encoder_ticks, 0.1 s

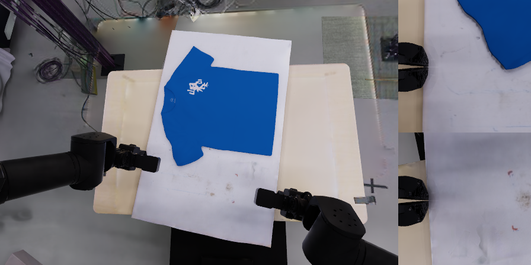R joints -15 -47 64 -121 9 70 38, 236 -180 22, 3 12 -99, 98 -21 1, 0. L joints 90 137 31 -92 34 19 -15, 373 316 20, 7 -5 -100, -98 19 -8, 0. Camera 297 -3 881, 20 12 -97, 2 -99 -12
1878,1510,2777,668,2149,2839,2479,0,3072,3607,2396,1005,2440,2268,1877,0

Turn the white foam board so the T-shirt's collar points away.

1967,1558,2718,626,2122,2894,2420,0,3078,3640,2392,1078,2386,2193,1837,0
